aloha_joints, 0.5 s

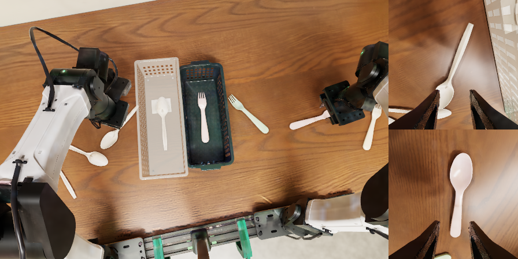R joints -30 99 67 -54 0 51, 266 -413 73, 2 -1 -100, -99 -14 -2, 35. L joints -14 113 85 -61 1 15, 360 168 77, 1 -1 -100, -46 -89 1, 35. Camera 148 -6 753, 20 -5 -98, -20 -98 1
[-0.244, 1.966, 1.485, -1.056, 0.021, 0.260, 0.38, -0.529, 1.727, 1.165, -0.943, -0.007, 0.882, 0.38]

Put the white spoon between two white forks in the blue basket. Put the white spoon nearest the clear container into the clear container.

[-0.224, 1.997, 1.433, -1.009, 0.011, 0.312, 0.39, -0.539, 1.756, 1.124, -0.910, -0.010, 0.907, 0.39]
